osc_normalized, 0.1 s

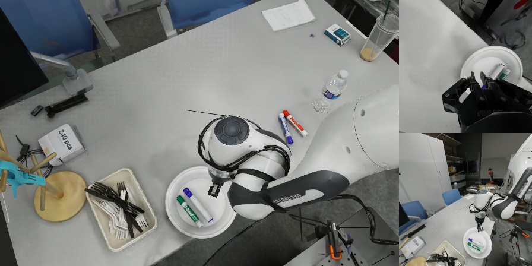R 488 78 69, 2 1 -100, -59 80 0, 25. Camera 277 276 934, 40 -24 -89, -53 -85 0

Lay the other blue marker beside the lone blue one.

[0.007, -0.063, 0.004, 0.000, 0.001, 0.112, -0.07]
